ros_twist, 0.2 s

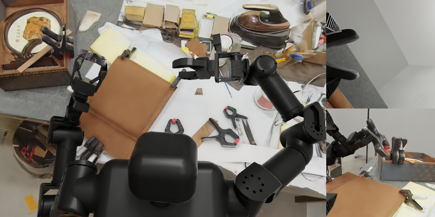R 459 -24 281, 6 95 -30, 11 -31 -95, 94. L 480 259 321, 82 -37 45, -8 -84 -54, 67. Camera -37 5 1167, 36 0 -93, 4 -100 1

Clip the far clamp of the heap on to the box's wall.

right_twist: {linear: {x: 0.001, y: -0.001, z: 0.002}, angular: {x: 0.01, y: -0.01, z: -0.01}}
right_gripper: {position: 0.094}
left_twist: {linear: {x: 0.057, y: 0.130, z: 0.004}, angular: {x: -0.41, y: 0.40, z: 0.33}}
left_gripper: {position: 0.056}
